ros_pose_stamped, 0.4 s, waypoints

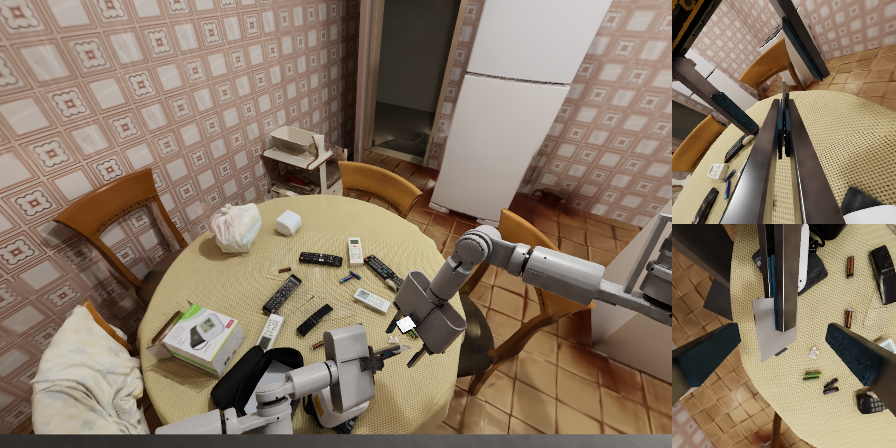R 396 -161 173, -14 31 -94, 90 43 1, 85. L 387 -143 167, 42 -84 -34, -79 -14 -60, 1. Base. Camera 56 -1 879, 75 0 -66, 0 -100 0
right_pose: {position: {x: 0.3960, y: -0.1612, z: 0.1734}, orientation: {x: -0.525, y: -0.833, z: -0.094, w: 0.143}}
right_gripper: {position: 0.0845}
left_pose: {position: {x: 0.3867, y: -0.1428, z: 0.1674}, orientation: {x: 0.508, y: -0.643, z: 0.560, w: 0.119}}
left_gripper: {position: 0.0012}
base: {forward: 0.0000, left: 0.0000, turn_left: 0.000}

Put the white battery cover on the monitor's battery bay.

right_pose: {position: {x: 0.3953, y: -0.1599, z: 0.1737}, orientation: {x: -0.525, y: -0.833, z: -0.094, w: 0.143}}
right_gripper: {position: 0.0840}
left_pose: {position: {x: 0.3870, y: -0.1433, z: 0.1697}, orientation: {x: 0.356, y: -0.737, z: 0.575, w: -0.009}}
left_gripper: {position: 0.0000}
